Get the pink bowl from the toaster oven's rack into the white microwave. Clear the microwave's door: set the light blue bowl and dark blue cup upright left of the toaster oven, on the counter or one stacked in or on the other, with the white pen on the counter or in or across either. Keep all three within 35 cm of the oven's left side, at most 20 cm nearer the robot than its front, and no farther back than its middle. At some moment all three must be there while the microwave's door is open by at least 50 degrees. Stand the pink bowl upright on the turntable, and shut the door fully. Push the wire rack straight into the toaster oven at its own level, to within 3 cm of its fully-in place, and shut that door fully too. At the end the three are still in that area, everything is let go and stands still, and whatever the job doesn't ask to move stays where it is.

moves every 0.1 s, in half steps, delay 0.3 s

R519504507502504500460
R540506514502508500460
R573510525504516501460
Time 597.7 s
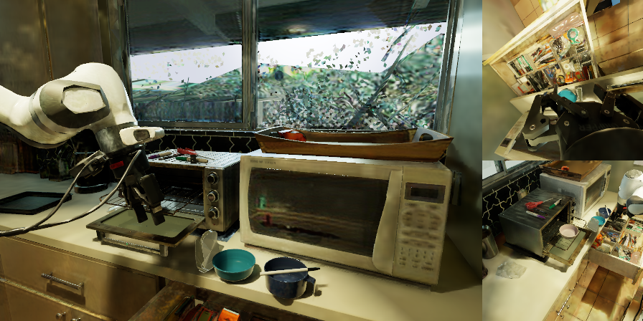C511 R449564393530595493435526572088e352470312

R602514535506520501460
R635522546508526503470
R656528553508530503479
R673534561510534503489
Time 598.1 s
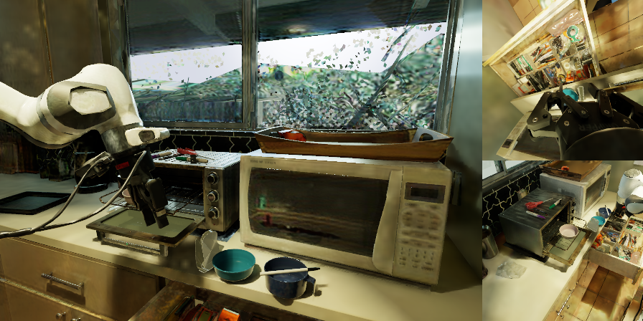C511 R453565394529595493438525574062e355470315

R680540568510536503500
R682544573509536505500
R681546575511536506500
R678548572511538506500
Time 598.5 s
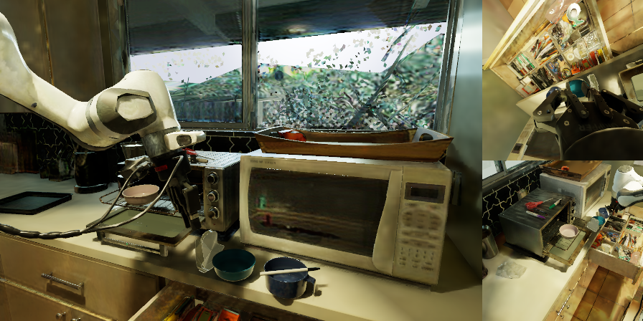C511 R473568399528596493449521583036e369470327

R672548567510538503500
R651544558507534505500
R632540553507530505500
R599530543505522505500
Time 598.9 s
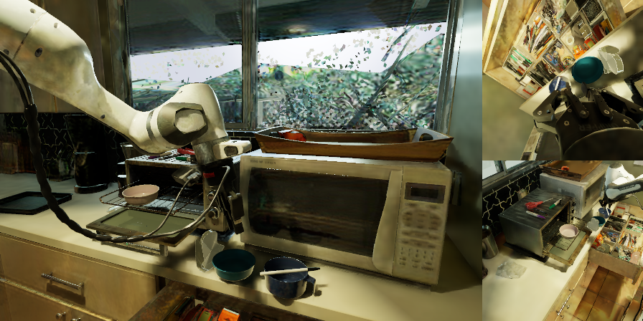C511 R497574408526596494464515592036e388478342

R572520531503518505500
R547510521501514504500
R530502514501510504500
R517498509501508504500
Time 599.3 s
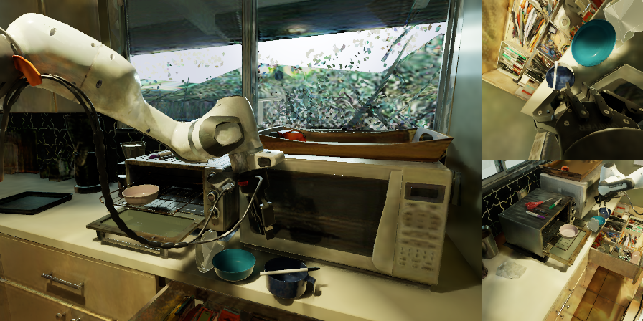C511 R515581414524597494476512596036e402489352

R510496503501506504500
R504498501501506504500
hold
hold
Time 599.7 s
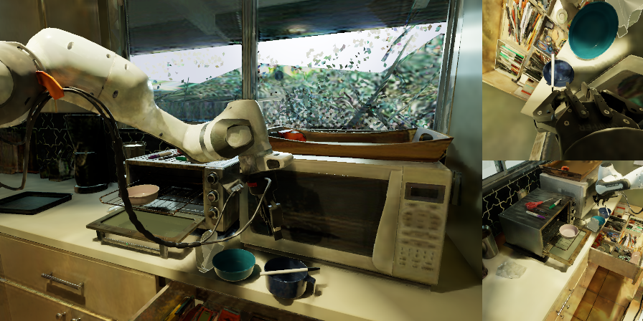C511 R520582417524597494479511597036e406493355

hold
hold
hold
hold
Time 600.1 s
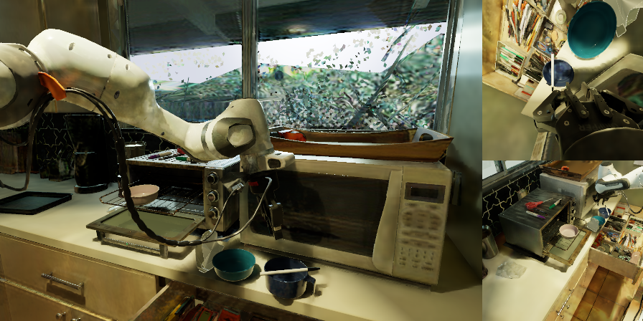C511 R520581417522597494481511598036e407494355

hold
hold
hold
R502526500
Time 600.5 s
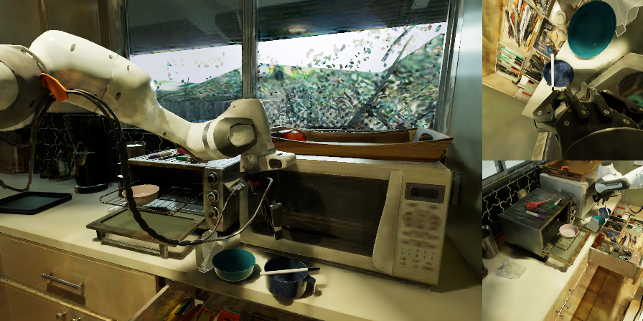C511 R520581417522597494481510598036e407494356

R504554501
R506588501
R512612504
R512604504
R510588503
R508554503
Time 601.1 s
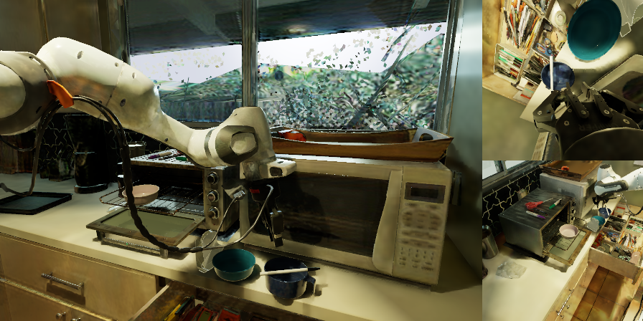C511 R520589417520598493482511598036e409497357

R506530503503498494500
R504510501503498494500
hold
hold
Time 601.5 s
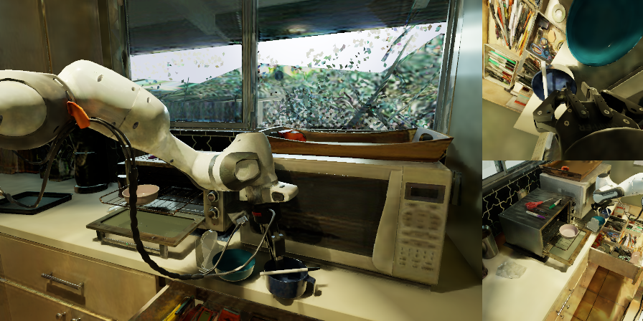C511 R521602417520598493482511598036e412502359

hold
hold
R496500497
R495498495
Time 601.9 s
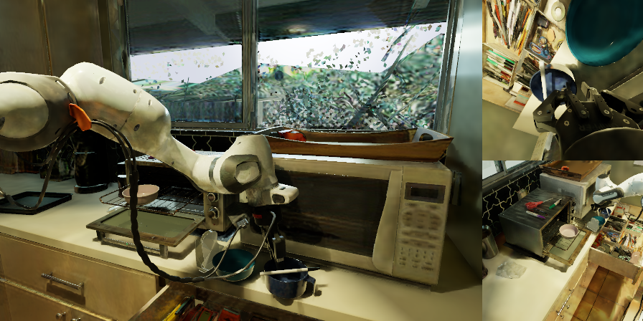C511 R522603417521598493482511598036e413502359

R495496495
R495492495498500500464
R497492495498500500464
R496494497498500500466
